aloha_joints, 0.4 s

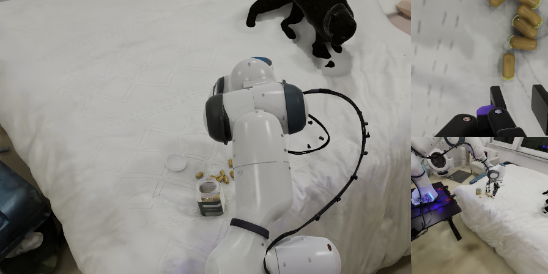R joints -17 53 -11 -87 12 140 34, 635 -315 79, 2 -2 -100, 93 37 1, 27. Camera -607 420 1454, 67 -31 -68, -42 -91 0
[-0.302, 0.929, -0.190, -1.513, 0.213, 2.442, 0.601, 0.31]

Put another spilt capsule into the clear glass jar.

[-0.323, 1.001, -0.189, -1.392, 0.219, 2.364, 0.617, 0.31]
